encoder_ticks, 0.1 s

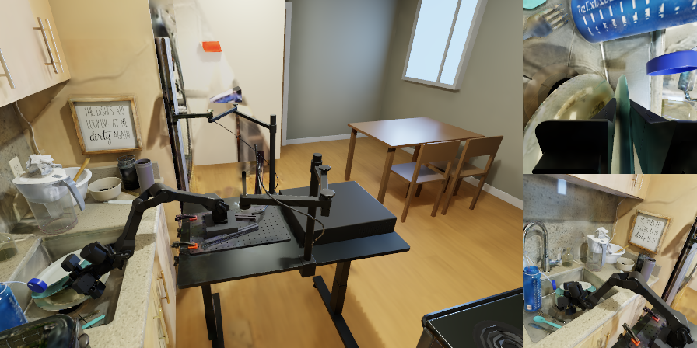R joints 25 150 89 34 22 -70, 588 205 114, 90 1 -43, 42 -15 89, 8. Camera 62 1079 936, -21 -87 -45, -97 23 0
2336,3758,3055,2440,2303,1248,8

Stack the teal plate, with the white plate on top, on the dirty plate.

2333,3761,3068,2420,2298,1250,22
